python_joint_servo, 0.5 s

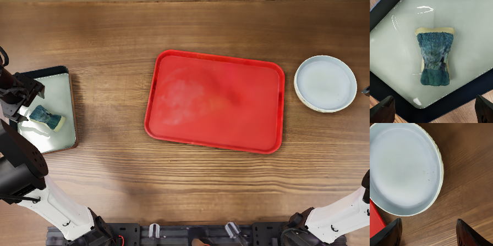R joints -40 110 93 -63 -18 3, 346 -466 141, 34 13 -93, -59 -74 -32, 48. L joints 28 117 100 -75 -1 -33, 334 438 118, -2 -1 -100, 89 -45 -1, 69. Camera 35 32 896, 31 0 -95, -1 -100 0
right.servo_j([-0.696, 1.912, 1.630, -1.101, -0.311, 0.052])
right.gripper.move(0.048)
left.servo_j([0.497, 2.040, 1.744, -1.310, -0.015, -0.579])
left.gripper.move(0.069)

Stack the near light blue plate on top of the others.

right.servo_j([-0.696, 1.911, 1.631, -1.101, -0.314, 0.048])
left.servo_j([0.497, 2.033, 1.748, -1.310, -0.015, -0.588])
left.gripper.move(0.071)
